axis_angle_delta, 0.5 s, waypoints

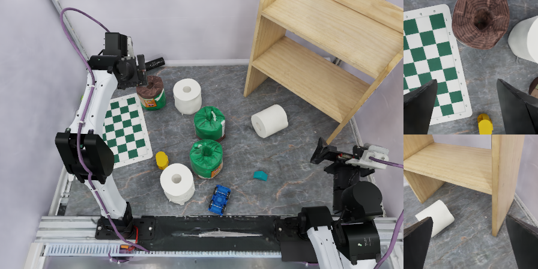R 173 -337 297, 97 -23 5, -22 -97 -10, 89. L 455 282 223, 61 3 -79, 12 -99 5, 71. Camera -161 11 951, 49 3 -87, 1 -100 -3

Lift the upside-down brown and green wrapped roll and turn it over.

left position: 5.8 1.2 -4.4; rotation: 0.31 0.93 -0.21 6.8; gripper: 7.0
